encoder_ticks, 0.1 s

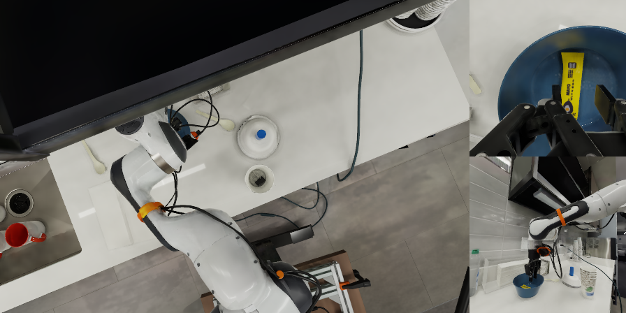R joints 10 40 10 -75 -8 114 -3, 704 209 78, 0 -1 -100, -42 91 -1, 40. Camera 547 25 1013, 4 -1 -100, -28 -96 0
2158,2507,2162,1196,1956,3348,2017,40

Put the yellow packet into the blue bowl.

2150,2439,2169,1185,1972,3292,2009,40
